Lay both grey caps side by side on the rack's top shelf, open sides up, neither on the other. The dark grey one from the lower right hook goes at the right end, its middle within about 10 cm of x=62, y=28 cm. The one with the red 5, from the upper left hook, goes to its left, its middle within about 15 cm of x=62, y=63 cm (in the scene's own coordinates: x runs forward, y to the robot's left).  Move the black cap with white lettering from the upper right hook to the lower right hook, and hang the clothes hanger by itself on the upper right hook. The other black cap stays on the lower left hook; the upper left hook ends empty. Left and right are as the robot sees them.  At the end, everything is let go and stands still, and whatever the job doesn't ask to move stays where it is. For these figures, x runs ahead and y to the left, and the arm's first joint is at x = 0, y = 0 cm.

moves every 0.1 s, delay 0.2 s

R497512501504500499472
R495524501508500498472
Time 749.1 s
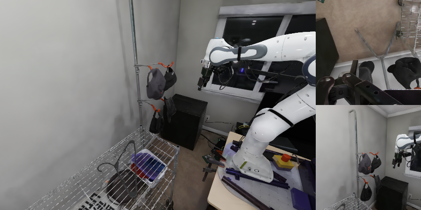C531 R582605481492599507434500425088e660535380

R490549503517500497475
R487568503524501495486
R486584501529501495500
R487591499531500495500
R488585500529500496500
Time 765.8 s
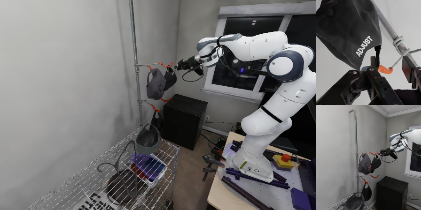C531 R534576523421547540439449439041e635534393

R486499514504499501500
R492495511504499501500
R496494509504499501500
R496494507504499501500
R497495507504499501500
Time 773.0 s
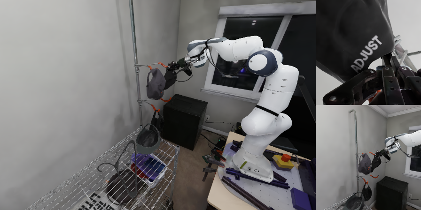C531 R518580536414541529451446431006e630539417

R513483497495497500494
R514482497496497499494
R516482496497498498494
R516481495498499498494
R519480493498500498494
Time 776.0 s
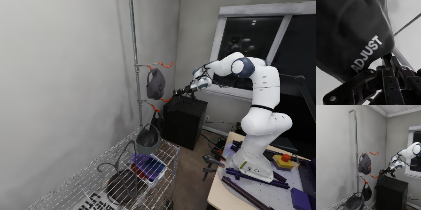C531 R535647541410542511464441428006e630553442

R489520510
R495508509
R498500507
R499498505
R500498503
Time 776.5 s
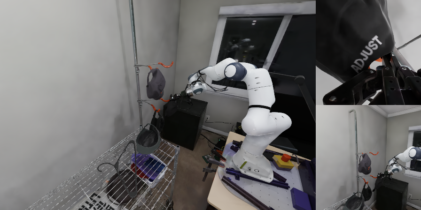C531 R529659543410542511464441428006e626561449

hold
hold
hold
hold
hold
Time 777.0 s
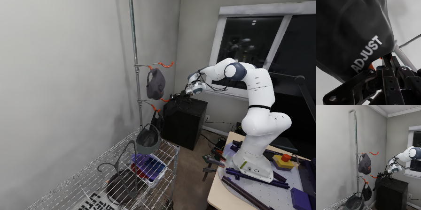C531 R529658544410542512463442428006e626562449

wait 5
R498505499
R495510499
R492515499
R489518500
R488519502
R486519505
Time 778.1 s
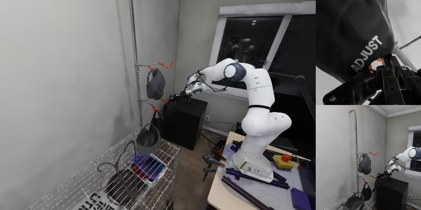C531 R528660544410542512463441429006e625562450

R485519506
R485520506
R484520506503502500494
R483520507504503499494
R482520505505504499494
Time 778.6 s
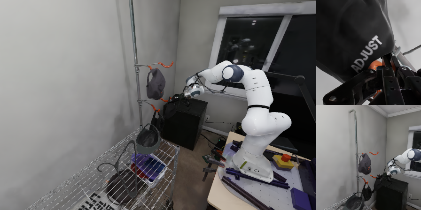C531 R525666543410542512462440429006e624566452

R481517505506504498494
R483515503505504499494
R486513503505503499494
R490509503504501499494
R494506505503500499494
